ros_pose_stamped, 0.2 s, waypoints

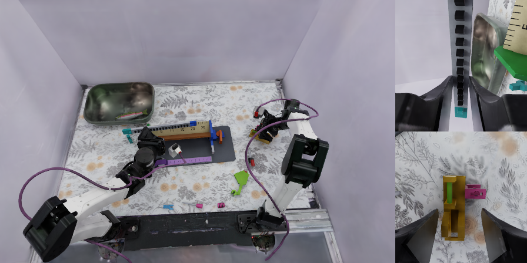R 403 -366 64, 35 50 -79, 88 -46 9, 62. L 346 153 202, 97 -14 -19, -20 -2 -98, 22. Camera -81 -27 966, 48 -3 -88, -4 -100 1
right_pose: {position: {x: 0.4031, y: -0.3657, z: 0.0645}, orientation: {x: -0.802, y: -0.503, z: -0.296, w: 0.128}}
right_gripper: {position: 0.0621}
left_pose: {position: {x: 0.3458, y: 0.1534, z: 0.2023}, orientation: {x: -0.518, y: 0.573, z: -0.489, w: 0.405}}
left_gripper: {position: 0.0224}

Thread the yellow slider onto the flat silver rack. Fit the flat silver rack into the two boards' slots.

right_pose: {position: {x: 0.3955, y: -0.3604, z: 0.0620}, orientation: {x: -0.834, y: -0.499, z: -0.209, w: 0.109}}
right_gripper: {position: 0.0632}
left_pose: {position: {x: 0.3460, y: 0.1532, z: 0.2022}, orientation: {x: -0.518, y: 0.573, z: -0.489, w: 0.405}}
left_gripper: {position: 0.0000}
